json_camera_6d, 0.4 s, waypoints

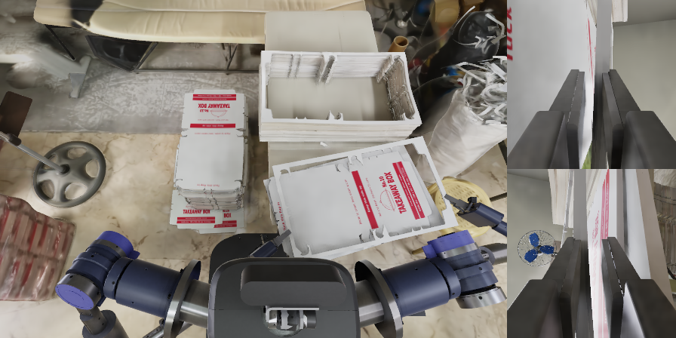R 789 117 1189, -80 -51 31, 19 27 94, 10. L 130 250 1132, 78 -54 31, 14 -34 -93, 9. Camera 1212, -1 -37 -93
{"right": {"position": [0.789, 0.117, 1.189], "rotation": [0.567, -0.815, 0.119, 0.190, 0.270, 0.944], "gripper": 0.010}, "left": {"position": [0.130, 0.250, 1.132], "rotation": [-0.611, -0.770, 0.184, 0.142, -0.336, -0.931], "gripper": 0.009}}

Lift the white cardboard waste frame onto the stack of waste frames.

{"right": {"position": [0.758, 0.063, 1.138], "rotation": [0.649, -0.755, -0.090, 0.188, 0.044, 0.981], "gripper": 0.000}, "left": {"position": [0.088, 0.135, 1.118], "rotation": [-0.521, -0.854, -0.007, 0.144, -0.080, -0.986], "gripper": 0.000}}
